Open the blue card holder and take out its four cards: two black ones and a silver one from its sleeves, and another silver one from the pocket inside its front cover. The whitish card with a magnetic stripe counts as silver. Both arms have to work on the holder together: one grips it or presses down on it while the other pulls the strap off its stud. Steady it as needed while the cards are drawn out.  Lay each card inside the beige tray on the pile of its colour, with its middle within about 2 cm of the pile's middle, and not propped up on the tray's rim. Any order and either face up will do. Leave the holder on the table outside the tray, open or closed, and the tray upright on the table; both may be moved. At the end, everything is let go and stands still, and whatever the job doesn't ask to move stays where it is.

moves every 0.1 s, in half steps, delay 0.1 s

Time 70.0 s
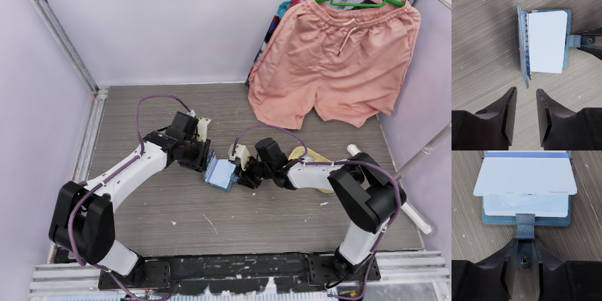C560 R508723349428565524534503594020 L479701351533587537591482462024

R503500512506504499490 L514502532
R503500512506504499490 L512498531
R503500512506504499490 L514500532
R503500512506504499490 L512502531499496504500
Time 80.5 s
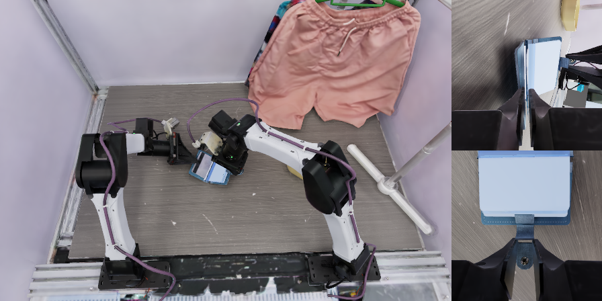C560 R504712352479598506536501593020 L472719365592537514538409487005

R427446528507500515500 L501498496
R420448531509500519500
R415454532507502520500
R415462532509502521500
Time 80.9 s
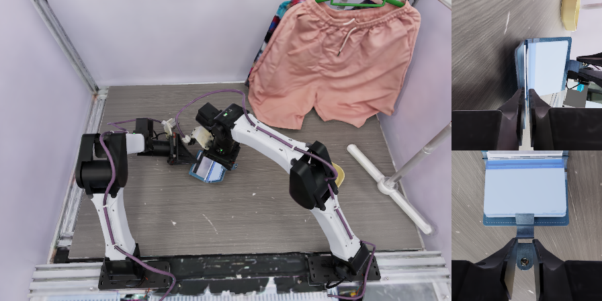C560 R499707354485599505535501594020 L472719365592537514538409487005

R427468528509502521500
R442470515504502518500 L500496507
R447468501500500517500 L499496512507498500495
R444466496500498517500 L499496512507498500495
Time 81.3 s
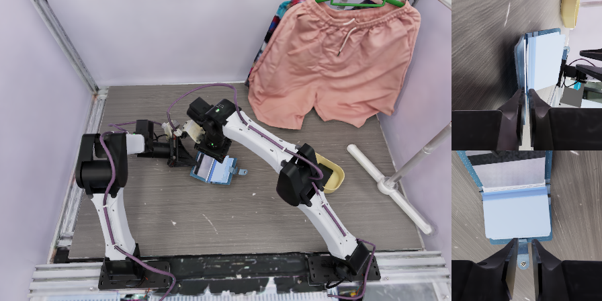C560 R492706360483598510536497593018 L472719363592537512538408490005

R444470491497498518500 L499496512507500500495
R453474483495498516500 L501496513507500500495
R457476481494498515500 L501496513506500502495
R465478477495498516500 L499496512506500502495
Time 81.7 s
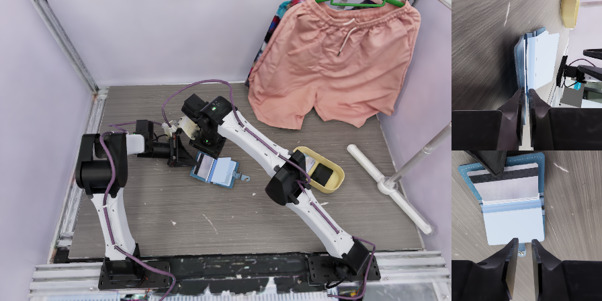C560 R488706362481598512536495593018 L472719363592537512538408489005

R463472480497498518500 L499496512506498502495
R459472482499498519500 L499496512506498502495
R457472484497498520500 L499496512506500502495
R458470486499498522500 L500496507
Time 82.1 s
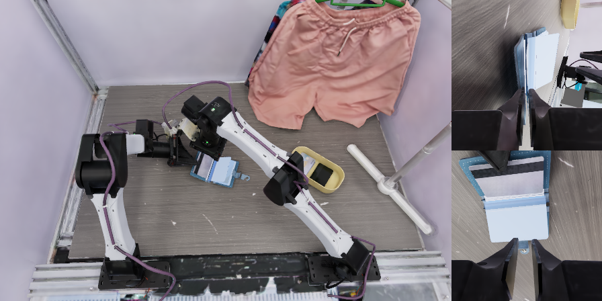C560 R489706361483598510536496593018 L472719364592537513538408489005

R458472486499498522500 L499498504
R458472486499498522500 L499498504
R461476489499498519500 L498498506
R467480491498498516500 L499498504
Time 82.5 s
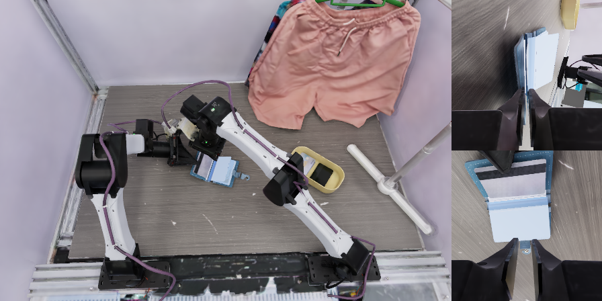C560 R488705361481598511537496593018 L472719364592537513538408488005

R476484495498498513500
R486488499498498509500
R494490501
R499492502
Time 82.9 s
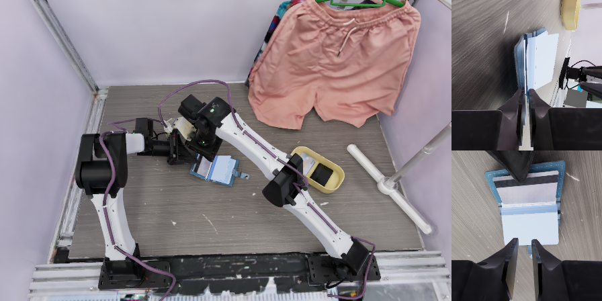C560 R484704359476597510536500593018 L472718365592537514539409487005

R500494503
R502494504
R502494504
R503494502
R503496502
R503496502
R503496502
R503496502
R503496502
R503496502
R515498496507488498514 L505502496497502500495
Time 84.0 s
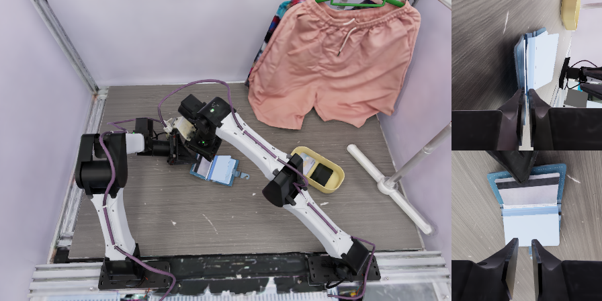C560 R484704359475596509536500593018 L472718365592537514539409486005

R514498495510488503512 L505502496
R523498489520476507509 L509502494496506499495
R523486492533468516500 L513502492494508501495
R501468516548458530500 L519502491493510500495
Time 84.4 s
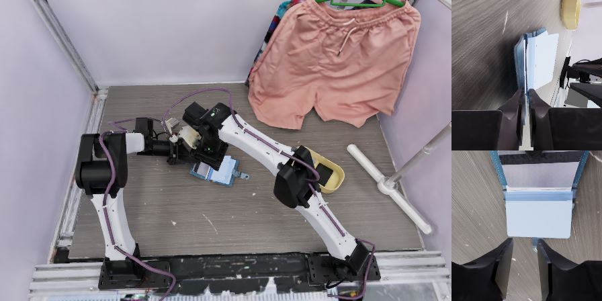C560 R491707354480598505530501595031 L472718365592538513539409485005

R495478521550454529500 L521504488488512499495
R501500513548450523500 L522508484484512498495
R508510506544450518500 L523512482482512497495
R510508503543450516500 L522520477480512497495
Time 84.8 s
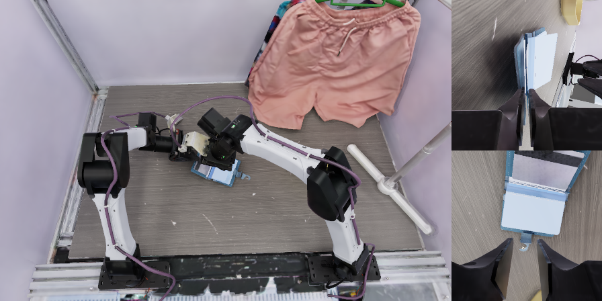C560 R494703353467593516514488598031 L474716366591539510540411481005

R510500503544450518500 L518522476480508497495
R510496503544450518500 L513520479481504496495
R511496498543448519500 L509516482482502497495
R512498494541448518500 L508516486484500495495
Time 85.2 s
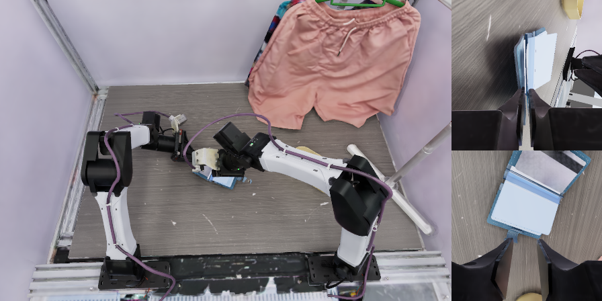C560 R500705350457587524491469594031 L476716365591540505540411480005

R513500492539448518500 L507516488484500495495
R514500491539448518500 L508516489484500495495
R513500489539446518500 L508514489485500497495
R514502488538446516500 L507506490488500496495
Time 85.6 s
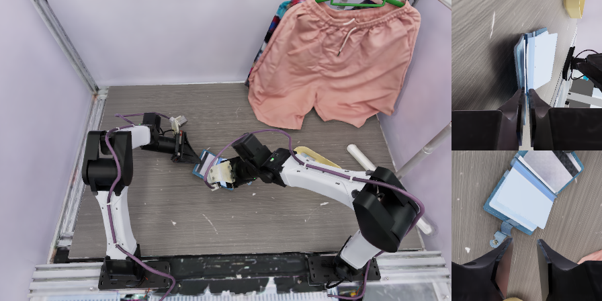C560 R505705347445579527473452584031 L476718364591540504540410483005

R502508487539450514500 L505500494492500497495
R492516487541456512500 L505500494492500497495
R483522485542460514500 L504500495
R483526485543464512500 L504500495
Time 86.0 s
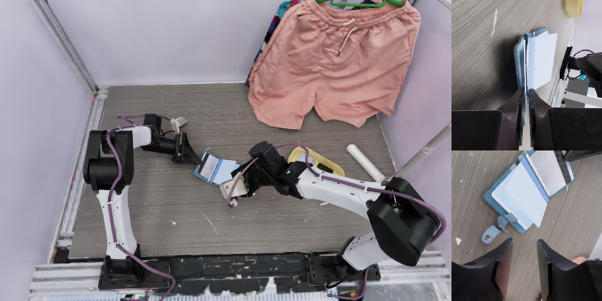C560 R509706345436572528460438568031 L476718364592539503539409486005

R482520487543466512500 L502500497
R479514487545466513500
R477508488544468515500
R478508486539470514500
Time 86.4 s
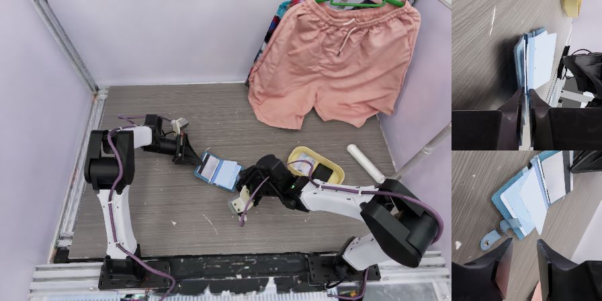C560 R509711343430565531454426550031 L477718363592539502539409487005

R478508486533472512500
R482514484530474510500
R484524481527474507500
R489528477525476506500
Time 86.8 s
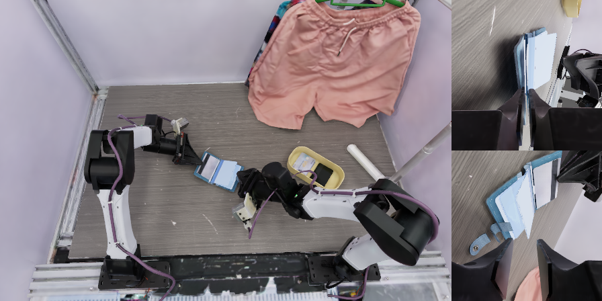C560 R508711343424556534454418534031 L477718363592539502539409487005

R491524481519480504500
R492516484514486505500
R491508488508490503500
R497512488503492502500
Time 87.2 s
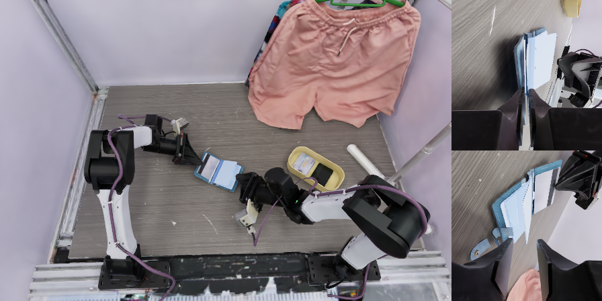C560 R507713342421551533453414522031 L477718363592539502539409487005

R499522484498492499500
R500524483498494499500
R502524484497496498500
R503516490
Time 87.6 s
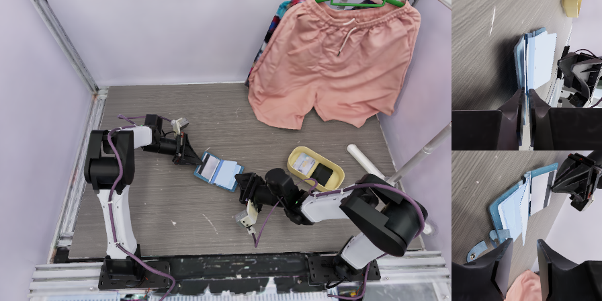C560 R507713341420550533454413519031 L477718363592539502539409487005

R496504495
R497498498
hold
hold
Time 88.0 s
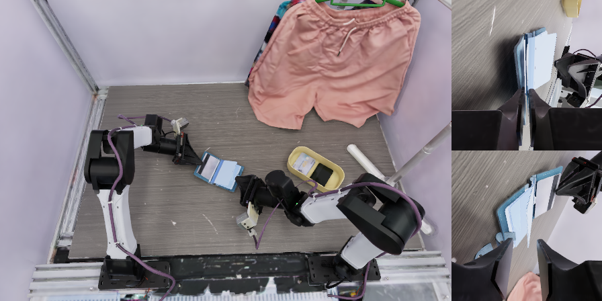C560 R507714340419550532454413519031 L477718363592539502539409487005

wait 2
R496508502500500503500
R492514504502500507500
R489518505503500510500
R489514505505500514500
